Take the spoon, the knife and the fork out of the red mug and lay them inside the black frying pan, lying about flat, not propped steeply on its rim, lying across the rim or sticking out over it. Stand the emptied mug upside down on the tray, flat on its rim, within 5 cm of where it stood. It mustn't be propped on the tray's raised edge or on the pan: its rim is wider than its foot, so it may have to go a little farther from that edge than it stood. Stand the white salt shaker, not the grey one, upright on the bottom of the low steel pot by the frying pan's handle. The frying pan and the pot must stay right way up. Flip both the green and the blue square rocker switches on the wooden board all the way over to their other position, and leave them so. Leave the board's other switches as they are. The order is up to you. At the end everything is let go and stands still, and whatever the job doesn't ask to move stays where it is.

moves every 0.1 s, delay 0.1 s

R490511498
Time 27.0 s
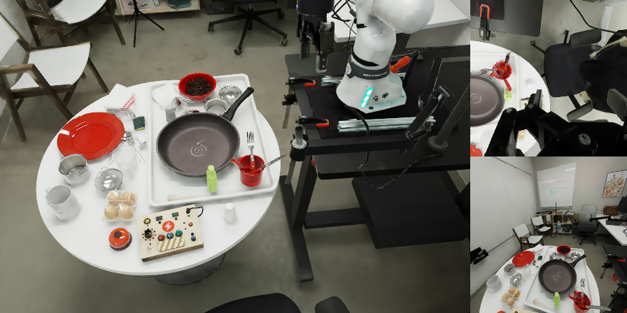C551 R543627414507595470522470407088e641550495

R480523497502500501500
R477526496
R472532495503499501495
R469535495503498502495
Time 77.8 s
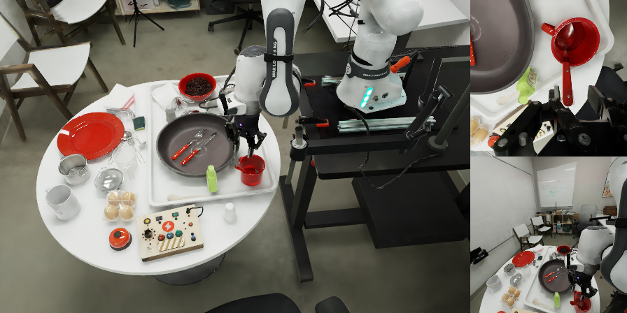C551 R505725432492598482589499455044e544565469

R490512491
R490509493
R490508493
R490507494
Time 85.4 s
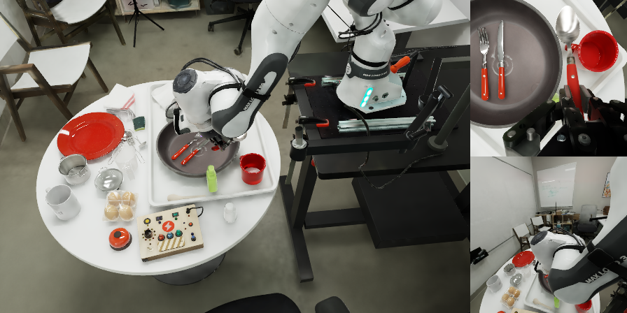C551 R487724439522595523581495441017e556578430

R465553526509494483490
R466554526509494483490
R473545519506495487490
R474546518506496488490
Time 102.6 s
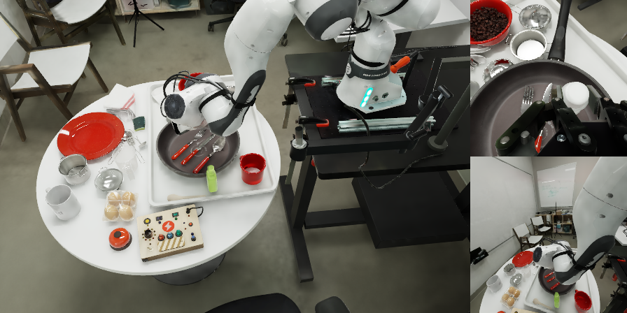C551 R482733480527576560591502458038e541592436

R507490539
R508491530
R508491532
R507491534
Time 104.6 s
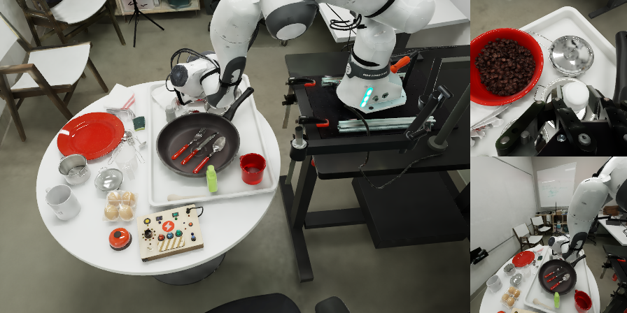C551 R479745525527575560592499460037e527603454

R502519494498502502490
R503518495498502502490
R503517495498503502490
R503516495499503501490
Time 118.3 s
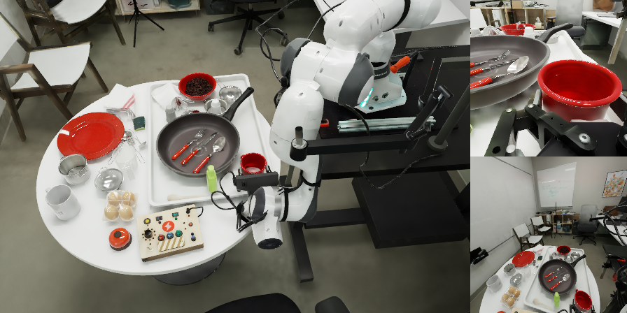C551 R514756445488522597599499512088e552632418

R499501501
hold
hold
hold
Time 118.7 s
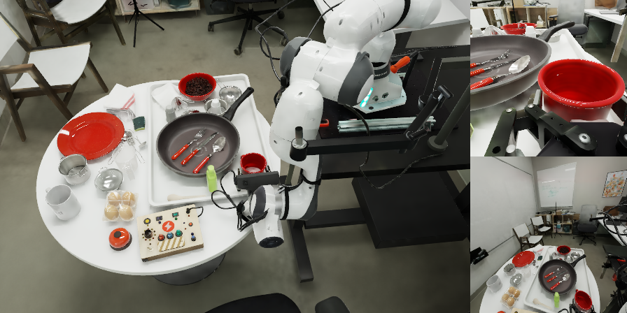C551 R514757446487522597599500513088e552631418

hold
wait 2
R500501500500500499460
R500501500500500499460
R500501500500500499460
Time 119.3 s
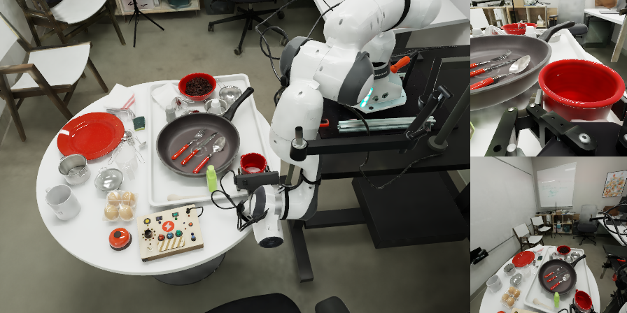C551 R514756446487523597599500513084e552631418

R500501500500500499460
R500501500500500499460
R500501500500500499460
hold
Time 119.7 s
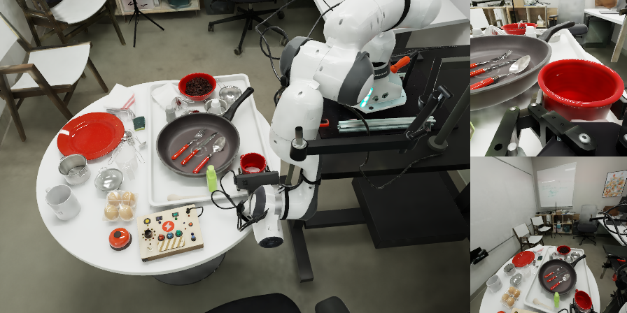C551 R514756446487523597599500513083e552631418

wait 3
R500489496
R501478492
R501469492499505502490
R502462493497510504490
R504463498495516507490
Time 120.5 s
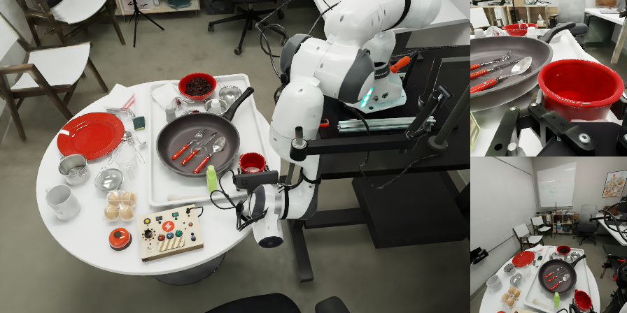C551 R513754444487524596599500513083e552628418

R506467504494521509490
R507472508494523510490
R509476509494524511490
R510479508493524511490
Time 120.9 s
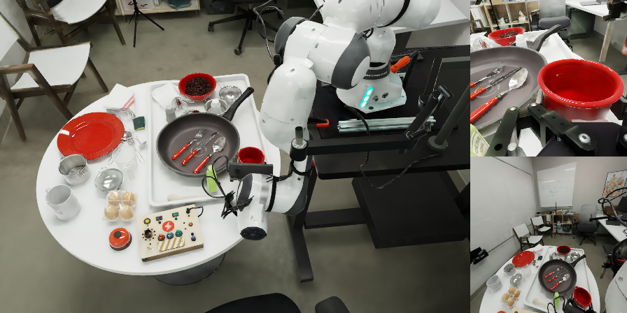C551 R512746445502529596600507496083e547619421

R510481506493524512490
R510482504494522511490
R510483503494520510490
R510486500502523529490
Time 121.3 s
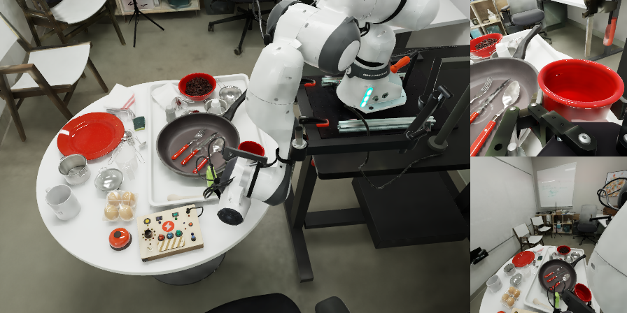C551 R512742448519537591595515474083e543613426

R510489499510527547490
R509491498517531561490
R508493497521532568490
R507493496523533571490
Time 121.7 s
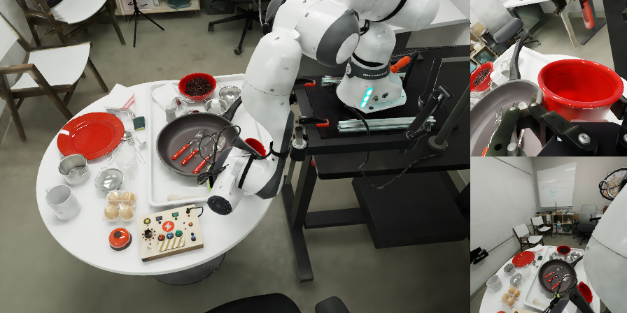C551 R513741448527541587570553453083e543609427

R506493496524533572490
R505493497524534573490
R503495498524534573490
R502497499524534573490
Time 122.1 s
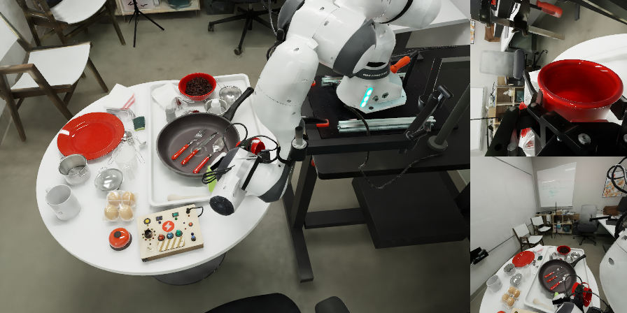C551 R514740448527541587500590457083e550609420

R502499499524534573490
R502499499524534573490
R502500499524533572490
R502499498524533572490
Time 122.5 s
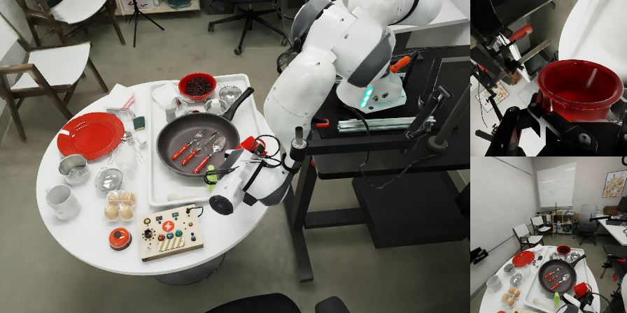C551 R515739448527541587429569489083e557611414

R501500498524533572490
R502510501517524553490
R502521504510514534490
R503528506505507518490
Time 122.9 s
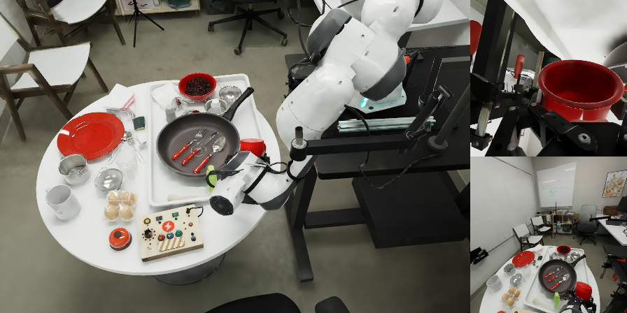C551 R515740448527542587404514523083e564616410

R503530507503505511490e509531495
R501526504502503507490e508530496
R499521499502502505490
R497518495502501504490
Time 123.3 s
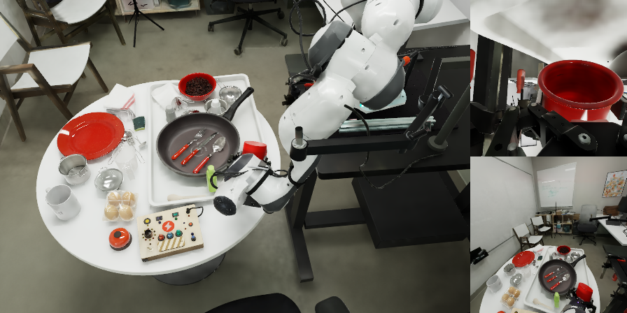C551 R517749452527543586404503528083e566621409

R497517492502500503490
R497517492
R498518493
R499514492
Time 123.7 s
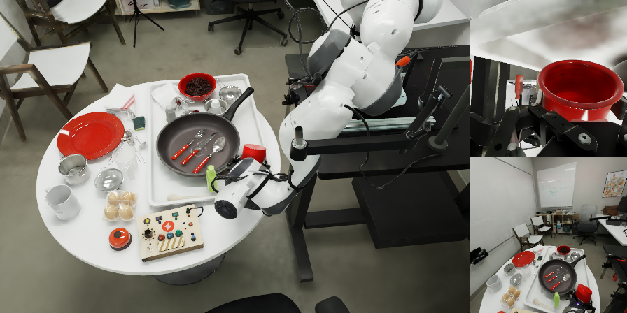C551 R516753452526542587404502527083e566626409

R499511490
R498508488500502502490
R498506486498502502490
R498507486498502502490
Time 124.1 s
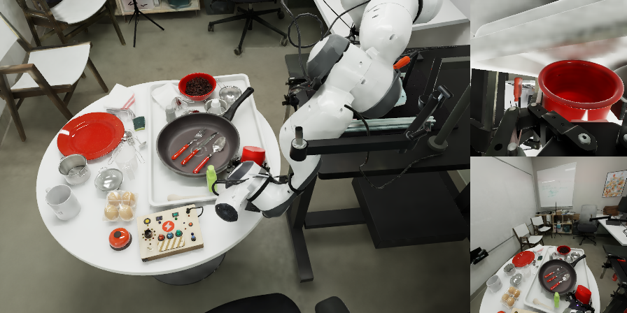C551 R516755451525542587404502527083e566629409

R499508486499503502490e503511500
R499509485498503502490e503510500
R499510485497502502490
R499510485497501502490
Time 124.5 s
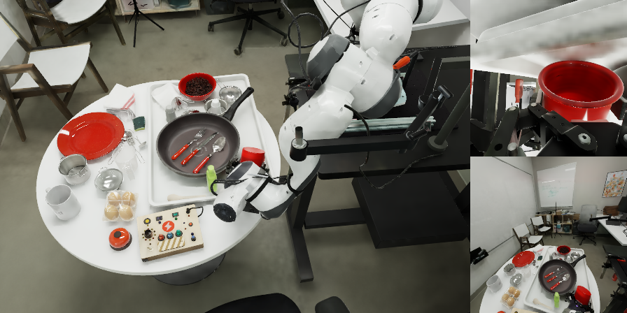C551 R515755450525544586404501528083e566629409

R499511485496501502490
R499512484497500502490
R499513484497500502490
R499515483496500502490
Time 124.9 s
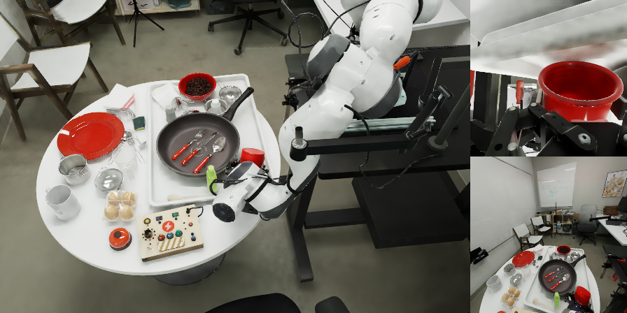C551 R515755449526545586404501528083e566629409

R499516483495500502490
R499517484495501502490
R499518484494501502490
R499517485495501502490
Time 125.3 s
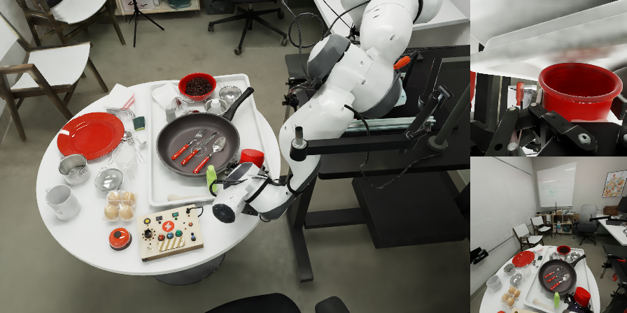C551 R514756448525546585404500528083e566629409

R499516486495500502490
R500516487496500501490
R500515489496500501490
R501514489496501501490
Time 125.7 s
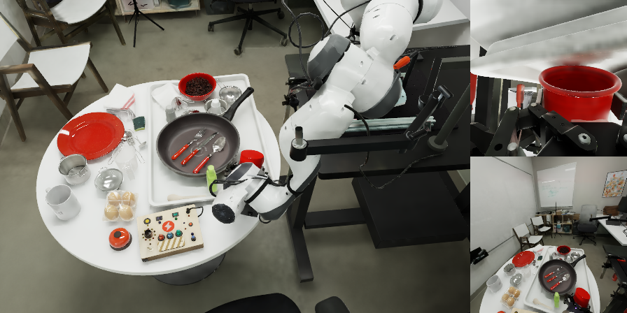C551 R514757447525547585404500528083e566629409

R501514490497501501490
R501513491
R502510495
R502507498
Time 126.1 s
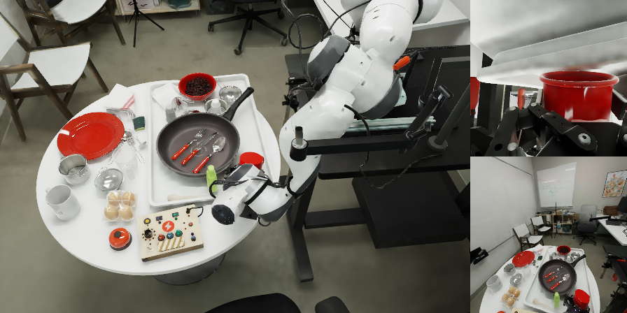C551 R514759444525550583404500529083e566630409

R502504501
R502502501
hold
R500498501
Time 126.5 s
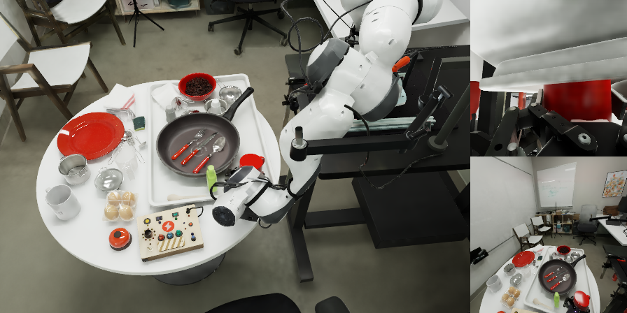C551 R514761444525550583404500529083e566631409

R500496500
R499496500
R499496500
R499496500
R499496500
R500496500
R500496500500500500514
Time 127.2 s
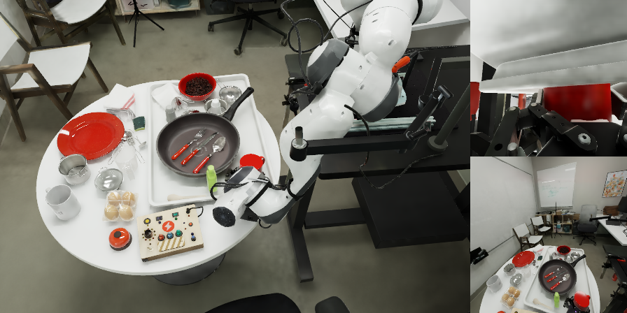C551 R514761444525550583404500529083e566632409

R500496500500500500505
R500496500500500500505
R500496500
R500496500
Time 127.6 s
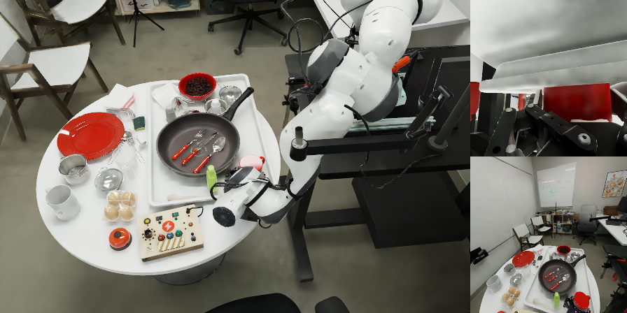C551 R514761444525550583404500529088e566632409

R500496501
R501497501
R501497502
R502498503
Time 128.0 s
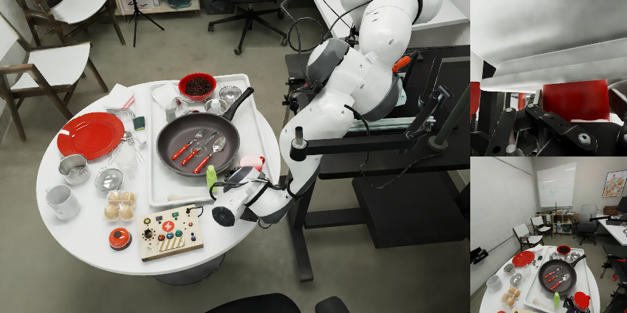C551 R514761443525551583404500529088e566631409

R501498502
R501499502
R498495493496500501500
R495491484491499503500
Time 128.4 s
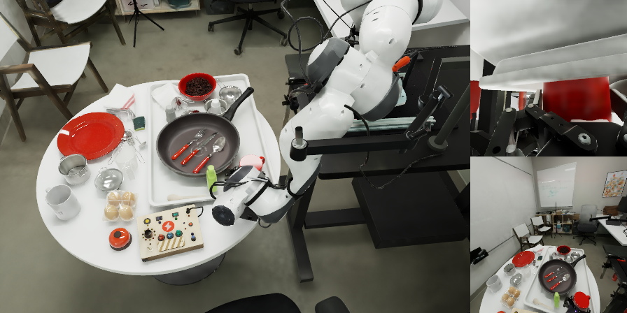C551 R514760444525550583404500529088e566630409

R493488476486499504500
R493485471483499505500
R496482470483500504500
R498481470484500503500
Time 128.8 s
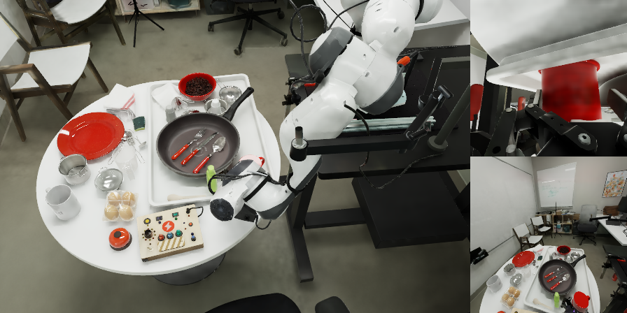C551 R511757438522560577404499529088e566623408

R498476470488500502500
R497472469492499501500e513473496
R498479477494499500500e512483496
R500488486496499500500
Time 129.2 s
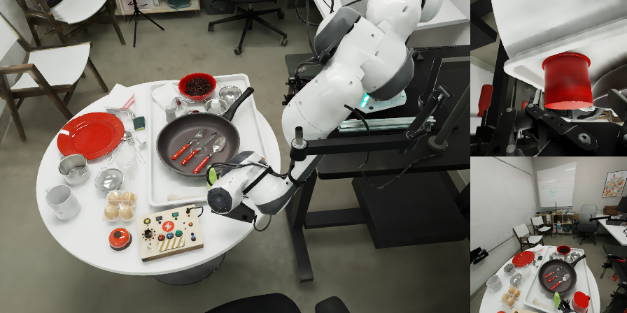C551 R509750429521568570404499529088e568613408

R502496495
R503501500
R502503500
R501503499
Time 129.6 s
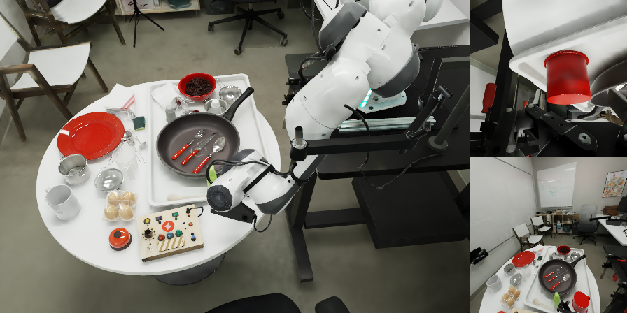C551 R509747427521569569404499529088e569610408

R499502498
R498502499
R498502500
R498503500
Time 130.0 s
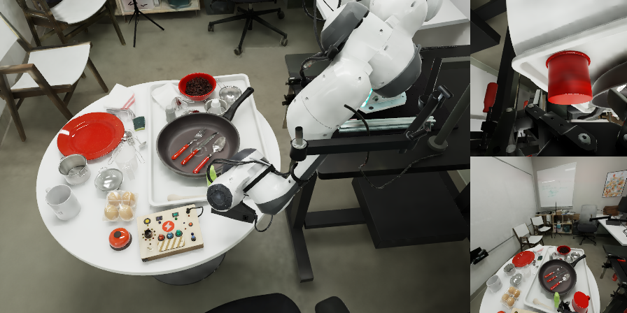C551 R509747427521570568404500529088e570610407

R498503501
R498503501
R498502500
R498502498
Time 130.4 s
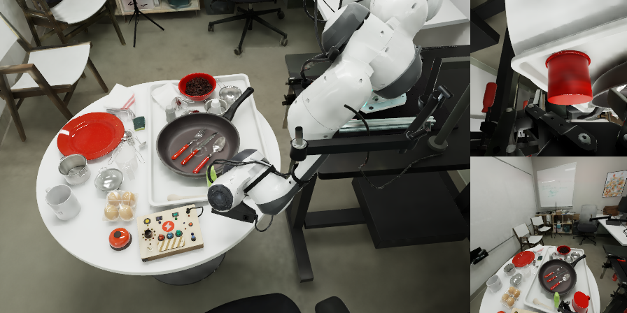C551 R510747428521569569404500529088e570611407

R498501498
R499501498
R499500498
hold
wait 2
